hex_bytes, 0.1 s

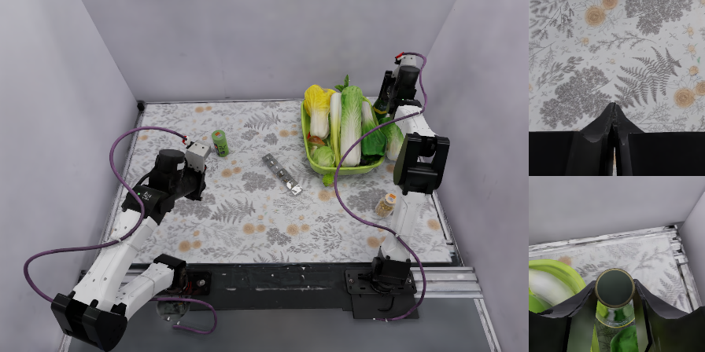R 426 776 835, 16 36 92, 99 0 -17, 30. L -201 750 435, 31 66 69, 91 0 -42, 0. Camera 943, -3 85 52, 100 3 0

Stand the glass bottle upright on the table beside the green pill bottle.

8097FC802800800800FFF800800800800800800FFF
